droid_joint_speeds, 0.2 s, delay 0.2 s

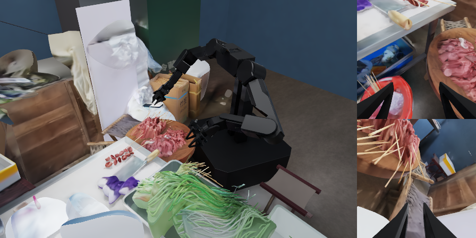R joints -24 61 72 -67 -12 -12 -43, 408 -394 72, 73 63 -26, 57 -37 73, 21. L joints 27 -63 -66 125 62 49 -17, 391 265 190, 80 -15 -58, -19 -98 -1, 67. Camera 843 1303 1116, -29 -77 -56, -94 35 0

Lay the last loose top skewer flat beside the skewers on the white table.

[-0.02, -0.09, 0.00, 0.09, 0.01, -0.02, 0.00, 0.80, 0.00, 0.00, 0.00, 0.00, 0.00, 0.00, 0.00, 0.32]
